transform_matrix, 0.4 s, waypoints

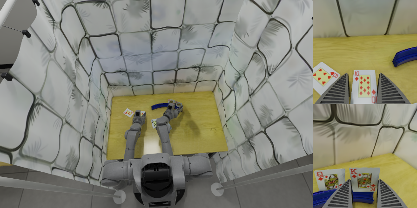R 585 -219 95, 70 -52 -49, -51 -84 17, 59. L 558 119 40, 74 -6 -67, -8 -100 0, 67. Camera -147 -12 1447, 49 -1 -87, -6 -100 -3
right matrix: 0.502 -0.510 0.698 0.585 -0.129 -0.842 -0.523 -0.219 0.855 0.173 -0.489 0.095; gripper: 0.059
left matrix: 0.668 -0.084 0.739 0.558 -0.056 -0.996 -0.063 0.119 0.742 0.001 -0.671 0.040; gripper: 0.067

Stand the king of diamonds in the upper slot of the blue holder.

right matrix: 0.507 -0.513 0.693 0.597 -0.131 -0.840 -0.526 -0.228 0.852 0.176 -0.493 0.094; gripper: 0.048
left matrix: 0.669 -0.084 0.738 0.558 -0.057 -0.996 -0.062 0.119 0.741 0.000 -0.672 0.040
